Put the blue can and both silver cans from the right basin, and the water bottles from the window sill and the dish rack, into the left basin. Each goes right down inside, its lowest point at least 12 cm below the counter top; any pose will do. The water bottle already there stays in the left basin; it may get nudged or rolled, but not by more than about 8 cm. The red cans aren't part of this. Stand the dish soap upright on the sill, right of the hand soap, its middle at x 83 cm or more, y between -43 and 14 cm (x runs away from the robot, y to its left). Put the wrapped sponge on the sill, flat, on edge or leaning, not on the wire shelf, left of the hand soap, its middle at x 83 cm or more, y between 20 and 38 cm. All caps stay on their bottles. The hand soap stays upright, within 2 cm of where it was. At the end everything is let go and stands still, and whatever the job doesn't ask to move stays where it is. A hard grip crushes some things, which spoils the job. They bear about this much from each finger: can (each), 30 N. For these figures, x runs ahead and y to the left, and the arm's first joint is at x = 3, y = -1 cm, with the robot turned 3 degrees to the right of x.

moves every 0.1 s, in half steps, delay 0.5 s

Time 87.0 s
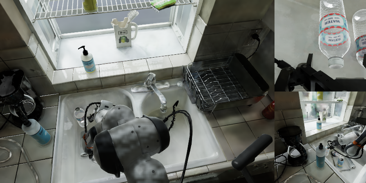C553 R434740390461571559418503442087e495621294

R428380382500494504500
R426384383502494508500
R427388384503494510500
R428388382504492512500
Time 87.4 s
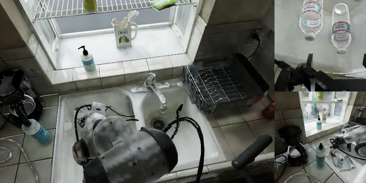C553 R427721373459571557422505438087e496606275

R432388380504490513500
R445380375504488518500
R458372376505486520500
R466374381505482520500
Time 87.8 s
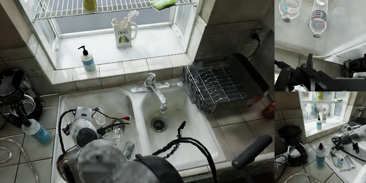C553 R416705356455570556426506433087e498598254

R465378388506480521500
R442430437504484518500
R420482486503488514500
R417518521500494509500
